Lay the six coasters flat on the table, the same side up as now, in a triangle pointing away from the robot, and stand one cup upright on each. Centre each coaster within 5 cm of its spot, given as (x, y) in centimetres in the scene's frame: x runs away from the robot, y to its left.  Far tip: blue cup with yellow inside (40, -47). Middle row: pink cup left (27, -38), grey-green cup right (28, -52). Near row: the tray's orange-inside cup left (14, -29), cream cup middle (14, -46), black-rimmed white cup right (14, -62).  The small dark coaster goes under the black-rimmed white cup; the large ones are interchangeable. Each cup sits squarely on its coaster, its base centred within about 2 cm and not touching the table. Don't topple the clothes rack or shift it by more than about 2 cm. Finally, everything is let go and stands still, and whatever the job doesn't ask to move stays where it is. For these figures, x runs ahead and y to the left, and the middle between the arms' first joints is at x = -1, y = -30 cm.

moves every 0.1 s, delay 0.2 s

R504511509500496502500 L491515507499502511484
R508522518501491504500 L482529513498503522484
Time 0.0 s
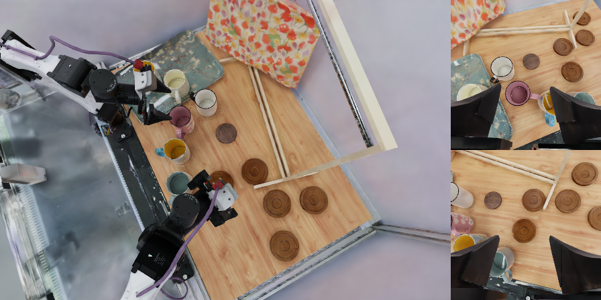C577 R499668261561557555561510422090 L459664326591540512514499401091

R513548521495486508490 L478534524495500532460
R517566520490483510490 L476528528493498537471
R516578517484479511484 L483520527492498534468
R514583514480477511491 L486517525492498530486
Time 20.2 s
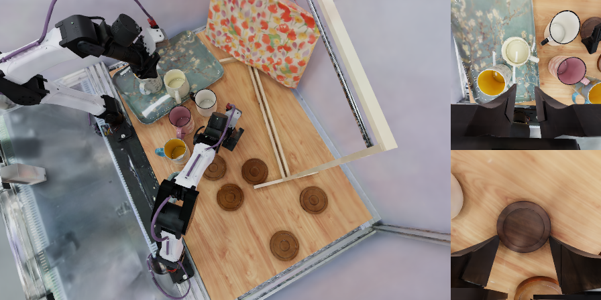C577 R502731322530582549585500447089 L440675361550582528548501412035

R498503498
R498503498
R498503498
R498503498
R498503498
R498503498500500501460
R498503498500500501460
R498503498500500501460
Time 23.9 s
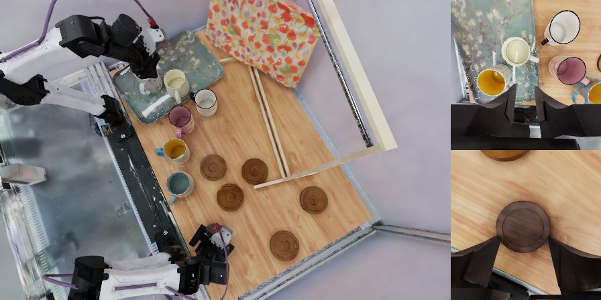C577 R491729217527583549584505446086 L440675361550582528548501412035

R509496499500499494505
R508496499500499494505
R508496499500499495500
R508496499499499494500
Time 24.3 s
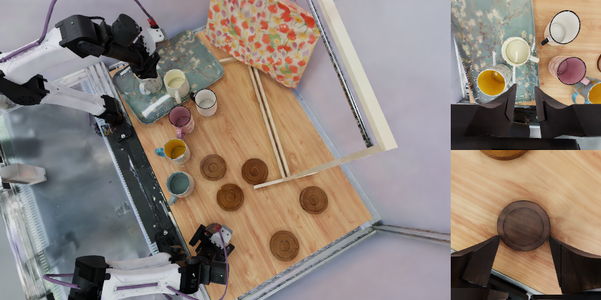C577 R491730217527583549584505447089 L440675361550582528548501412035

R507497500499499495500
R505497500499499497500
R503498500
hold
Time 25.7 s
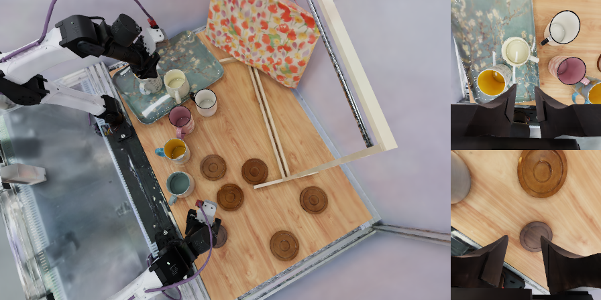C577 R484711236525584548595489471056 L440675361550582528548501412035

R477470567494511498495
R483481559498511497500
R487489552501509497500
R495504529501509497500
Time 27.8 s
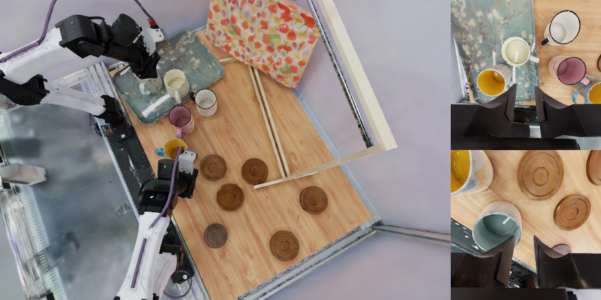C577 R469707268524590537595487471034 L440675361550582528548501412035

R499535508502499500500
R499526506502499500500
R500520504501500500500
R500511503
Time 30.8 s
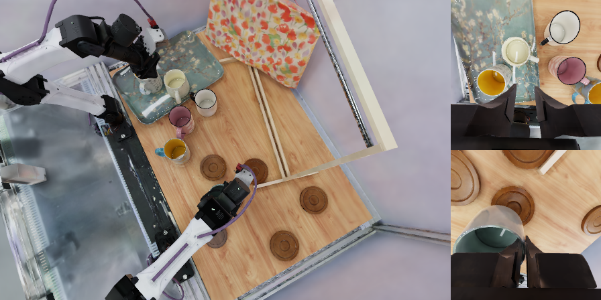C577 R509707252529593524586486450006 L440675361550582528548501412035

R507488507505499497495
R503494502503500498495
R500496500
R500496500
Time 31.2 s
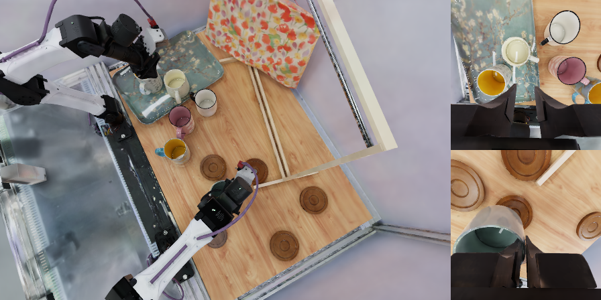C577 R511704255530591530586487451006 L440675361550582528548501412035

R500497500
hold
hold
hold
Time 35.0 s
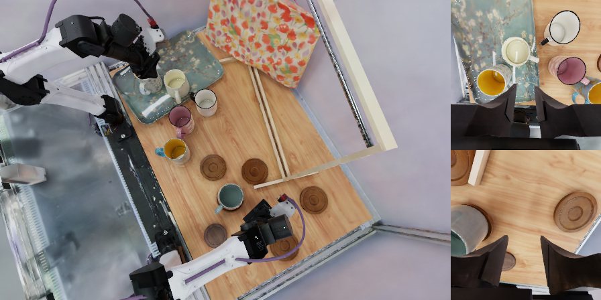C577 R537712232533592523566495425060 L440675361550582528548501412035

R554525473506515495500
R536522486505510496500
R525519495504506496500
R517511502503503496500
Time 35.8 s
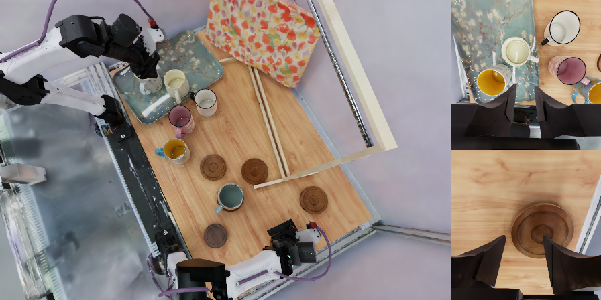C577 R557729218537591519549499413067 L440675361550582528548501412035

R499510502
R499507502
R497507502
R496507502501501503500
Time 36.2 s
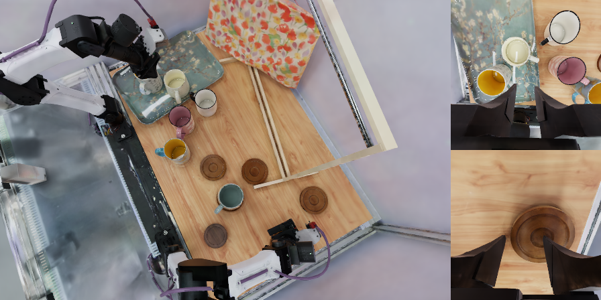C577 R558731218538590520548499412067 L440675361550582528548501412035

R495507501501501503500
R495507501501501503500
R495507501501501503500
R495507501501501503500
R495507501501501503500
R495507501501501503460
R495506501501501503460
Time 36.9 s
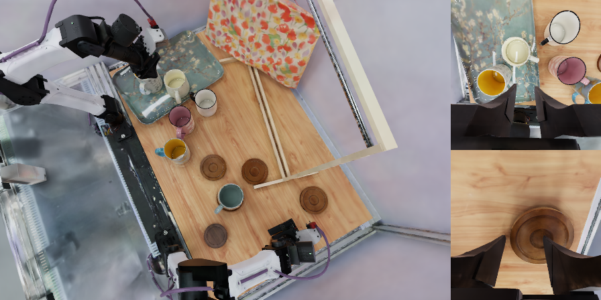C577 R559731219539590520548498412067 L440675361550582528548501412035

R493507502501500504460
R491505501500500504465
R491505501500500504465
R491505501500500504465
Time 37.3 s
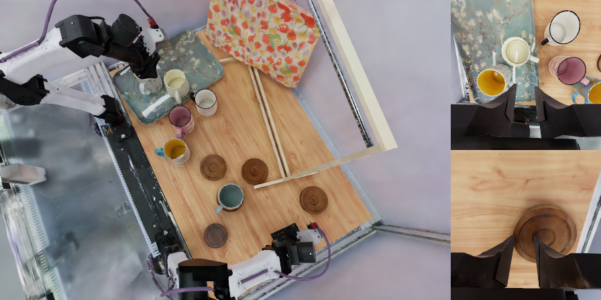C577 R559730219540589520547499412036 L440675361550582528548501412035

R487493501500500508490
R483481501500499513490
R483454502500498513490
R485429501500496510490
R488409503500494502490
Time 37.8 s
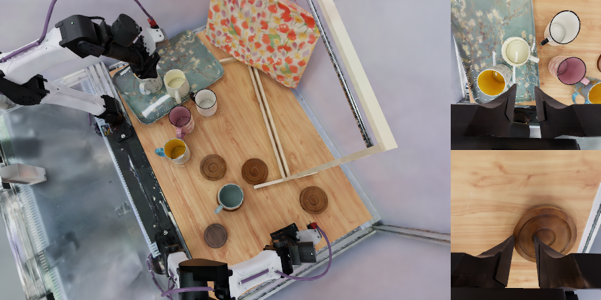C577 R557730219534592520547502412036 L440675361550582528548501412035

R487398504500493496490
R470407511499491492490
R456417518499490489490
R436441529499488490490
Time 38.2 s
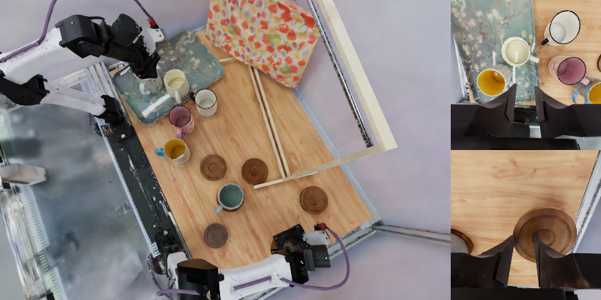C577 R555712219527594521548506412036 L440675361550582528548501412035

R424460536498487493490
R418475535498488495490
R420479533497490495490
R423480530497492494490
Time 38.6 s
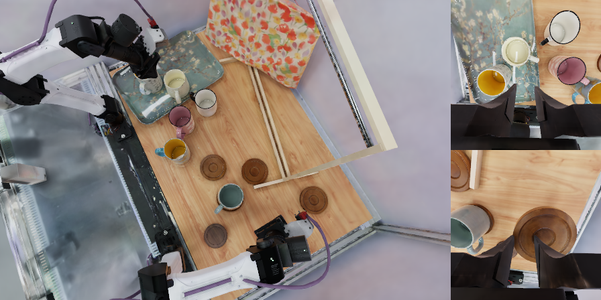C577 R535697229529592526559504419036 L440675361550582528548501412035

R425479529497493493490
R427480529498494493490
R428481528498496493490
R429482529500497493490
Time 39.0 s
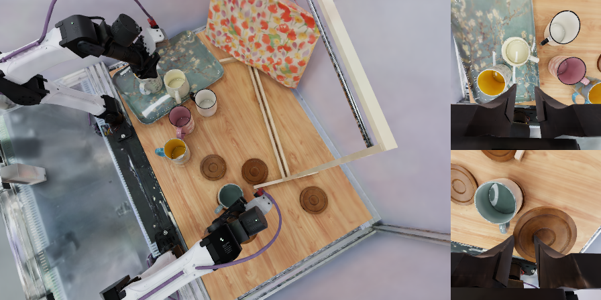C577 R512695240525593528569503428036 L440675361550582528548501412035

R431482530501498493490
R435487534505500494490
R440491538508501494490
R456508537511503495490
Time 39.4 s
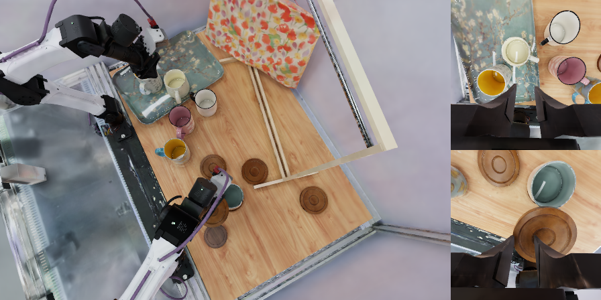C577 R482692253521593531581501441036 L440675361550582528548501412035

R470525537513503496490
R490548529513503496490
R501557525513501496490
R506553521512499495490
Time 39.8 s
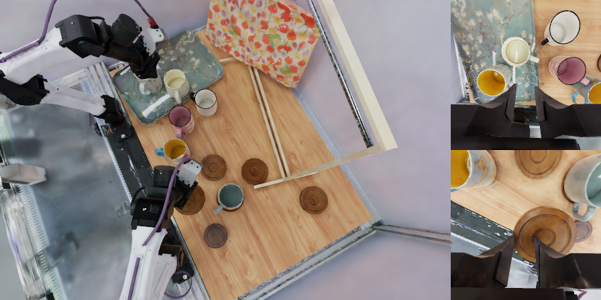C577 R464700261518593533584503446036 L440675361550582528548501412035

R508544520511498494490
R508529521511497494490
R508520519509497494490
R508510517508497495490
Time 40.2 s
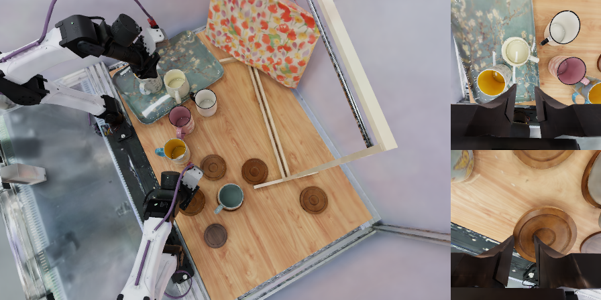C577 R463723259518593531583502445036 L440675361550582528548501412035

R508504515507497495490
R507498513506498495490
R506495511506497495490
R506494510505498495518
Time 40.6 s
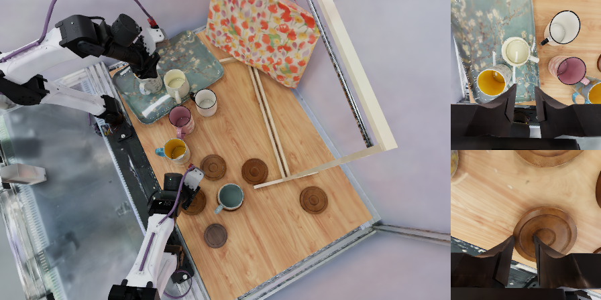C577 R463730259518593531584502445036 L440675361550582528548501412035

R506493509505498495518
R506493509504498496517
R507492509504498496500
R507492509504498496500
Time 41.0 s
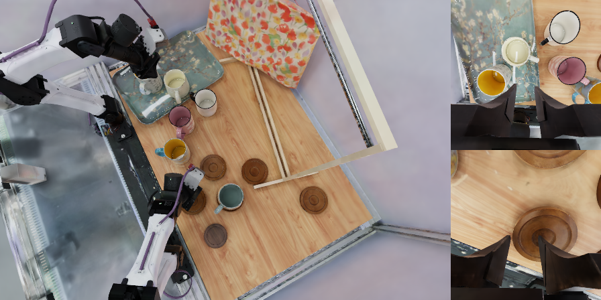C577 R463731259518593532584502446051 L440675361550582528548501412035

R506492509504498496500
R505492509504498496500
R505492508504499496500
R505493506503499497500
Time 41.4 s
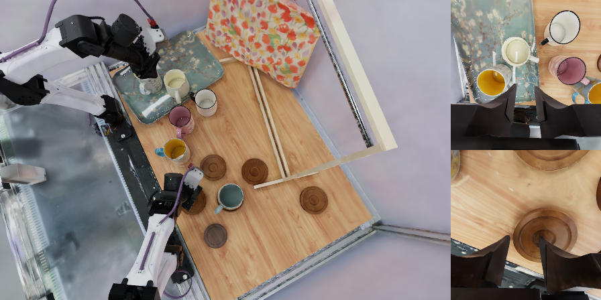C577 R463731260518593533584502446052 L440675361550582528548501412035

R504493505503500497500
R503494505503500498500
R501495504
R501497503
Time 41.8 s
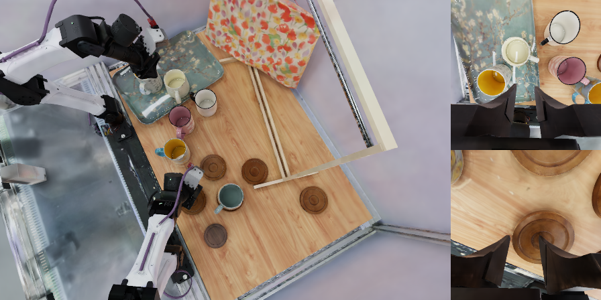C577 R464730261520592535585501448052 L440675361550582528548501412035

R500498502
R500499502
R499499502
hold
hold
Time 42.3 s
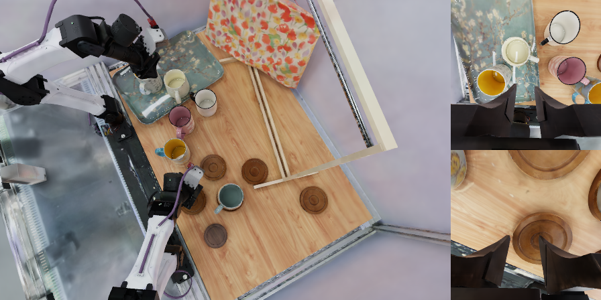C577 R465729261521591536585501447052 L440675361550582528548501412035

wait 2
R499489491495501501500
R498478481491501501500
R498455483493501500500
R497441485495501500500
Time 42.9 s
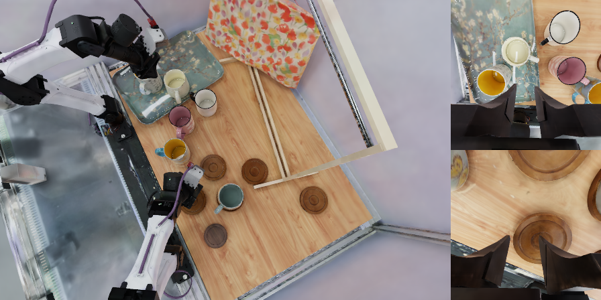C577 R465727262521591536585501447052 L440675361550582528548501412035

R495432499498501499492
R491431512500501498492
R485443532502502498488
R481455546502503498494
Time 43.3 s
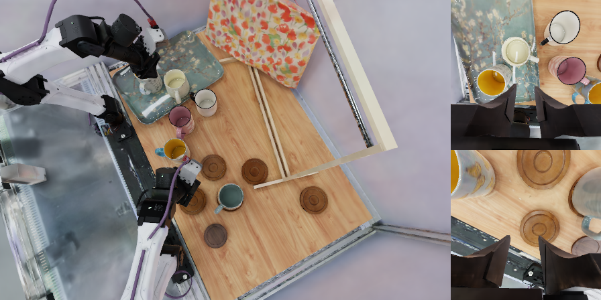C577 R465706266522588542585503448048 L440675361550582528548501412035

R478476559502503499490
R476489566503504499494
R475501568503504500495
R475505571505504500500
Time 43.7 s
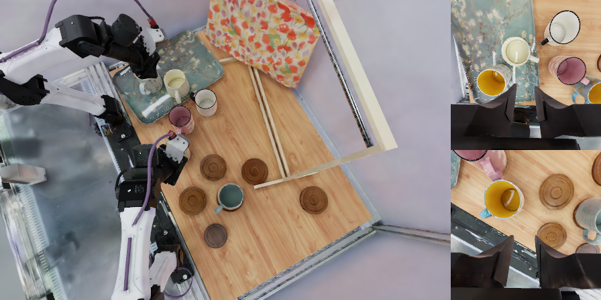C577 R458688284523584549586505450037 L440675361550582528548501412035

R478512563506504501500
R482518554506504501500
R489526529502503501500
R494529512500503500500
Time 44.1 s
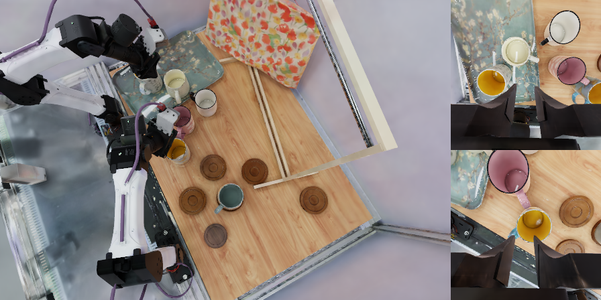C577 R450690305524582552586507450034 L440675361550582528548501412035

R497522503
R498518498
R498513498
R498512497
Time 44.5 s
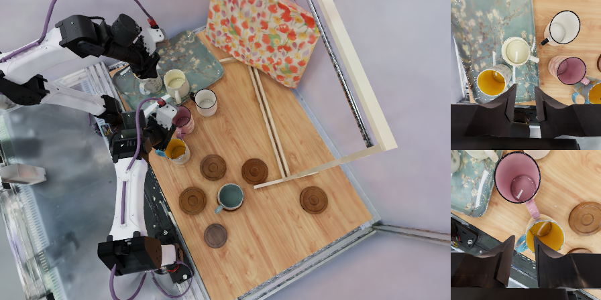C577 R449695310525581553585508449034 L440675361550582528548501412035

R498513496
R498513495497501500500
R499512495497501500500
R500508497
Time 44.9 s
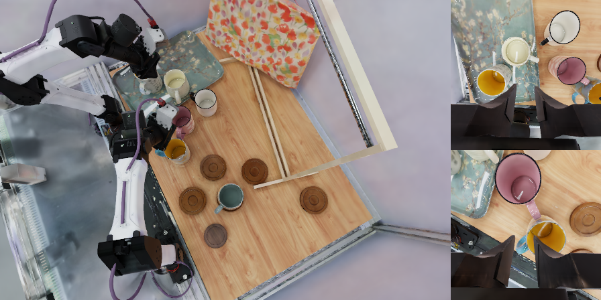C577 R448696310525581553585508448034 L440675361550582528548501412035

R500505499
R500503500
R500502500
hold
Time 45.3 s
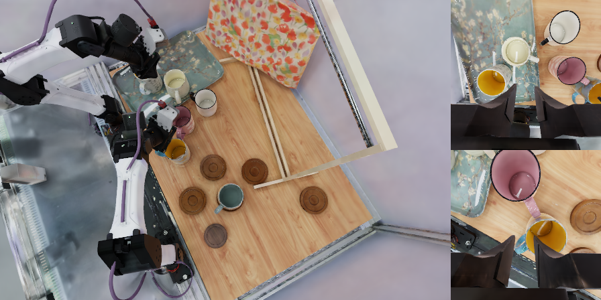C577 R448698309525582552585507447034 L440675361550582528548501412035

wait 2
R500510505502500500500
R499521510504500501500
R499530508503499501500
R500533506
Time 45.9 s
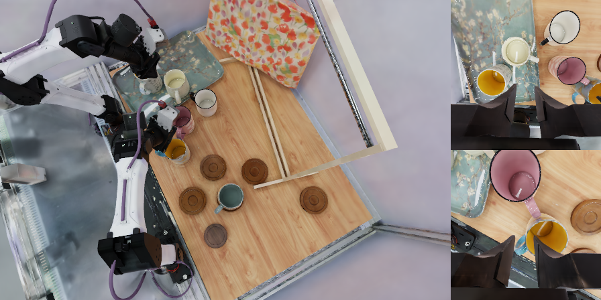C577 R448699310525582552585507447034 L440675361550582528548501412035

R500525504502499500500
R500519503501499500500
R500510504
R500505502
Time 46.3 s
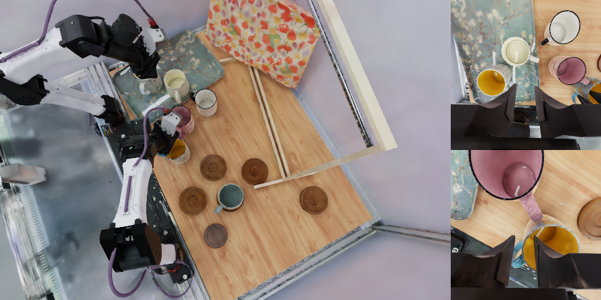C577 R448710309526582551585506447034 L440675361550582528548501412035

R501502501500499500466
R501500501500500500466
R501499501500499500478
R500499502501499501494
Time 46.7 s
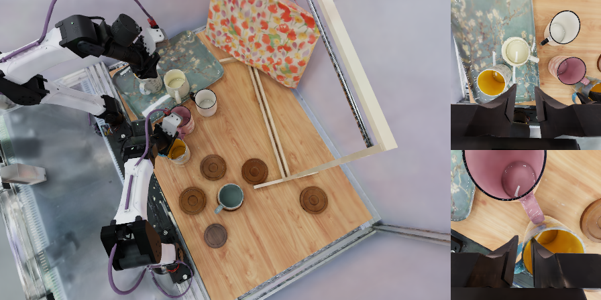C577 R448713309525582551585507447023 L440675361550582528548501412035

R500499502501499501494
R499499502501499501494
R500488498497499501494
R500477494494499501494
R507457495495499502494
R514437497498499502494
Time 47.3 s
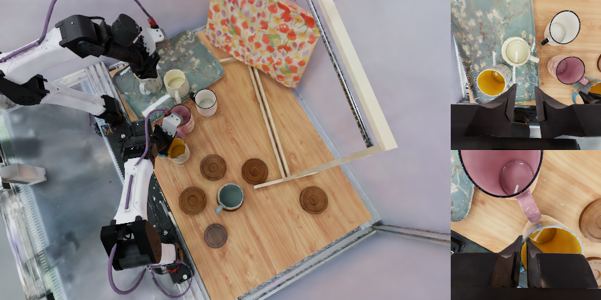C577 R448713309526583550585505447007 L440675361550582528548501412035

R537431499503498503494
R557433496506498502494
R576447489506497501494
R582453486507496499494
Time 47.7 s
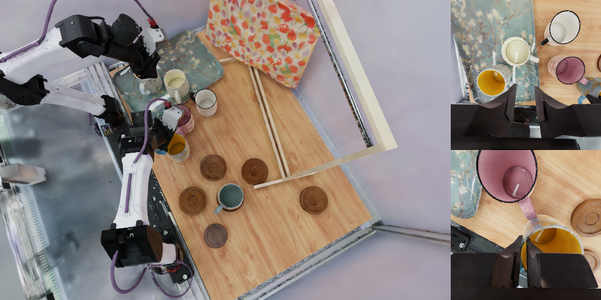C577 R453702310523585547584507447007 L440675361550582528548501412035

R581460488507494499494
R578466491507492498494
R578471492508492498494
R579473494508492497494
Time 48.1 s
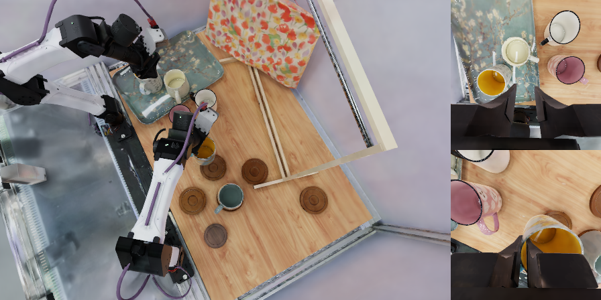C577 R480697305524586546582508443007 L440675361550582528548501412035

R579480494508492496494
R580487494508492495494
R568495490507492494494
R558498487507492493494
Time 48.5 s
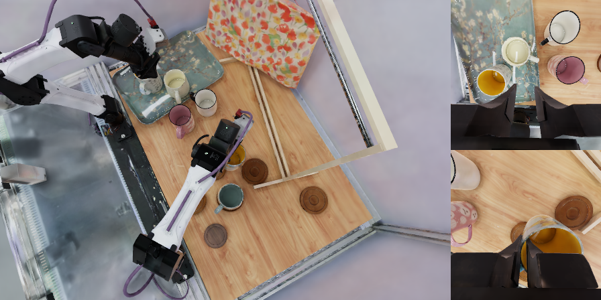C577 R506695300523585547581509442007 L440675361550582528548501412035

R539499490506493493494
R525504492505493495494
R512502497504494496494
R506496502505495497494
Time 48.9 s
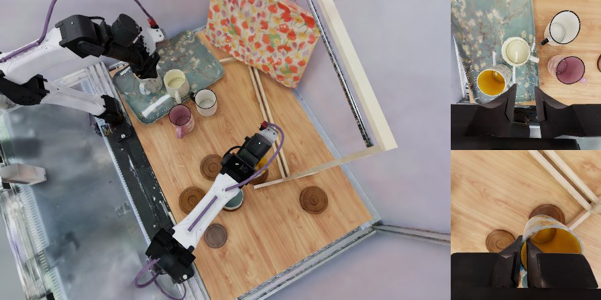C577 R523700293525585547582507443007 L440675361550582528548501412035

R506488507506496496494
R507484509506496496494
R507484508506497496494
R506485507506497496494
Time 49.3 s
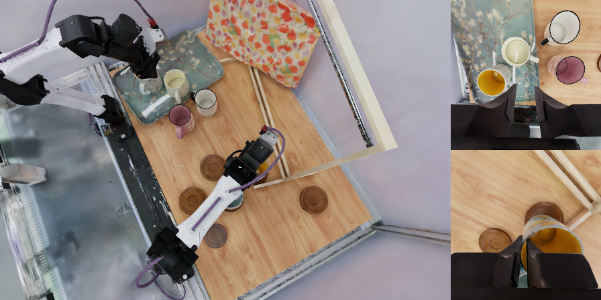C577 R524704291524585546583507445007 L440675361550582528548501412035

R506485507506498497494
R506486505505499497494
R504487503503500497494
R503488502503500498494
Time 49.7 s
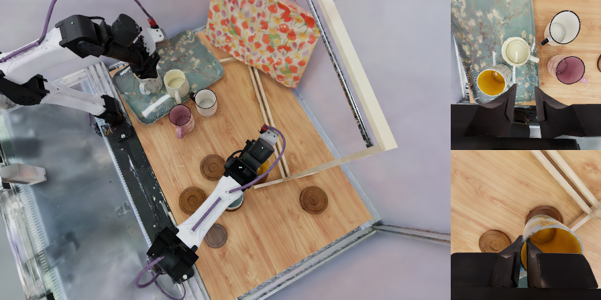C577 R524703292523584549584507447007 L440675361551582528548501412035

R502489502502500498494
R501489502
R501490502
R500492500
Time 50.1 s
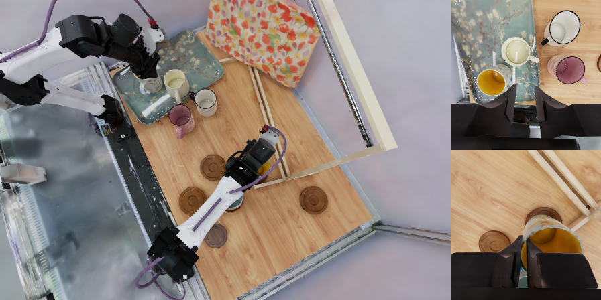C577 R525702292524583550585508447007 L440675361551582528548501412035

R499495500
R499498499
hold
R499502499
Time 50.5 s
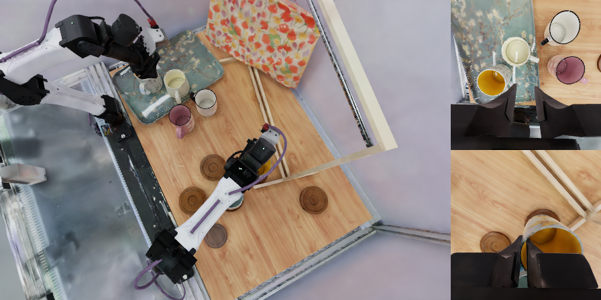C577 R525700293525582551585507448007 L440675361550582528548501412035

R499502499
R499502499
R499502499
R499502499
R499502499
R499502499
R499502500
R503510498501500500494
R507517496502500499494
R506525494
R505530491
R502525493500500500494
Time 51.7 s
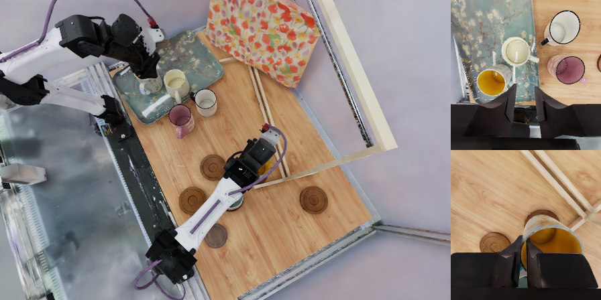C577 R526701293525582552585507447007 L440675361550582528548501412035

R501518497
R502511500
R502512500
R500513499
